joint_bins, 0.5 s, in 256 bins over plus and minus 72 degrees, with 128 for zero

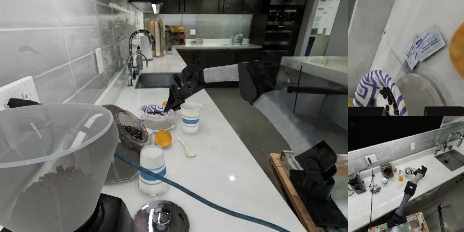R joints -48 147 132 -35 -46 25, 489 -336 61, 84 15 -53, -40 -49 -77, 9. Camera 342 484 420, 13 -90 -42, -99 -14 0

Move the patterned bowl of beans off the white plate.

128 128 128 128 128 128 30
